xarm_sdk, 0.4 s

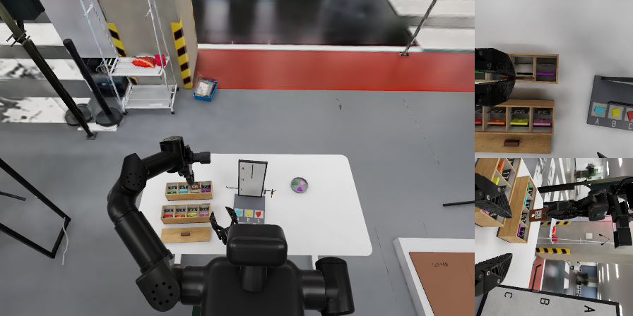R 381 138 159, 90 40 -17, 41 -91 1, 60. L 515 282 173, -2 -11 -99, -99 -11 3, 5. Camera -123 37 1324, 57 2 -82, 4 -100 0
right.set_servo_cartesian([381.1, 138.4, 159.1, 178.0, -80.0, 26.3])
right.set_gripper_position(535)
left.set_servo_cartesian([514.7, 281.7, 172.6, 178.3, -6.1, -83.5])
left.set_gripper_position(44)

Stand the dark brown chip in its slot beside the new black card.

right.set_servo_cartesian([381.1, 138.8, 159.9, 177.8, -79.9, 26.5])
right.set_gripper_position(542)
left.set_servo_cartesian([520.7, 289.2, 161.2, 179.6, -6.2, -84.8])
left.set_gripper_position(0)
